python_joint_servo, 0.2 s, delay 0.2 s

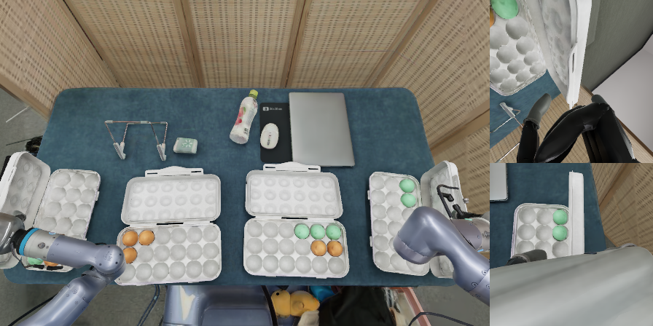R joints 33 -71 54 -102 26 117 -48, 332 -548 251, 48 -15 -86, -11 -99 11, 57, tips 3 85 130, -4 135 149, -17 76 98, -26 86 79, -42 85 69. L joints -18 -113 -59 -78 56 112 75, 340 555 232, 67 45 -59, 5 76 64, 58, tips 16 85 130, 35 136 148, 33 79 88, 40 87 67, 56 85 58. Camera 225 -19 858, 36 -1 -93, 0 -100 1
right.servo_j([0.574, -1.248, 0.947, -1.778, 0.454, 2.037, -0.841])
right.gripper.move(0.057)
right.move_thumb(0.003, 0.085, 0.130)
right.move_index(-0.004, 0.135, 0.149)
right.move_middle(-0.017, 0.076, 0.098)
right.move_ring(-0.026, 0.086, 0.079)
right.move_little(-0.042, 0.085, 0.069)
left.servo_j([-0.311, -1.965, -1.037, -1.363, 0.973, 1.955, 1.304])
left.gripper.move(0.058)
left.move_thumb(0.016, 0.085, 0.130)
left.move_index(0.035, 0.136, 0.148)
left.move_middle(0.033, 0.079, 0.088)
left.move_ring(0.040, 0.087, 0.067)
left.move_little(0.056, 0.085, 0.058)

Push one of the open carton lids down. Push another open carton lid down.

right.servo_j([0.593, -1.305, 0.904, -1.661, 0.419, 1.960, -0.838])
right.gripper.move(0.050)
right.move_thumb(0.003, 0.086, 0.129)
right.move_index(-0.004, 0.134, 0.149)
left.servo_j([-0.381, -1.988, -1.083, -1.166, 0.935, 1.865, 1.201])
left.gripper.move(0.049)
left.move_thumb(0.016, 0.086, 0.129)
left.move_index(0.036, 0.134, 0.148)
